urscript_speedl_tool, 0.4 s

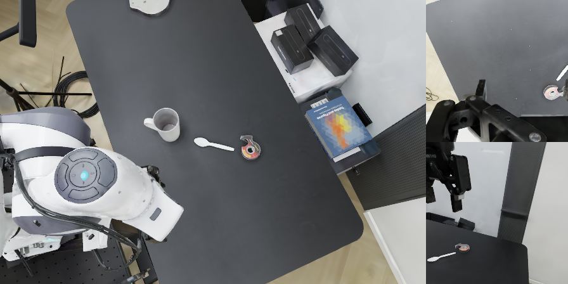R -101 718 80, 14 99 -1, -17 3 99, 88. Camera 1103, 1 95 31, 100 -1 0

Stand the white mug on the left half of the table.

speedl(in_tool([0.008, 0.097, 0.059, -0.08, 0.05, 0.07]), a=5)
rq_move(12)
